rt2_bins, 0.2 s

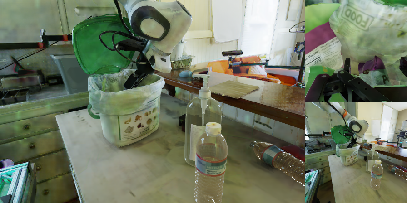R 486 181 168, -39 51 -77, 72 69 10, 79. Camera 286 -507 368, 37 87 -34, 91 -41 -4

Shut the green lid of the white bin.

0 128 129 152 128 128 128 25
